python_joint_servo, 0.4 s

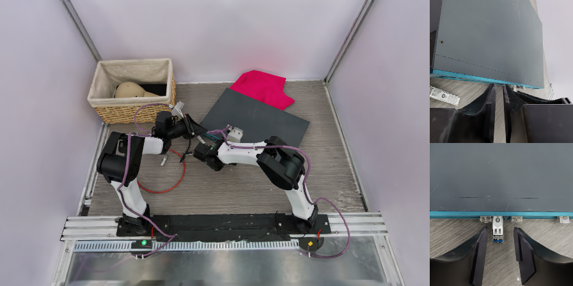R joints 57 119 79 -51 58 88, 304 -54 42, 71 -45 -54, -51 -86 4, 32. L joints -15 106 46 38 39 -46, 390 73 91, 54 -79 -30, -25 -49 84, 8. Camera -174 6 951, 50 2 -87, -1 -100 -3
right.servo_j([1.003, 2.073, 1.387, -0.888, 1.017, 1.538])
right.gripper.move(0.032)
left.servo_j([-0.260, 1.856, 0.805, 0.656, 0.672, -0.811])
left.gripper.move(0.008)

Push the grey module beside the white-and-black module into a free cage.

right.servo_j([1.094, 2.132, 1.412, -0.996, 1.085, 1.744])
right.gripper.move(0.033)
left.servo_j([-0.291, 1.959, 0.984, 0.458, 0.407, -0.806])
left.gripper.move(0.000)
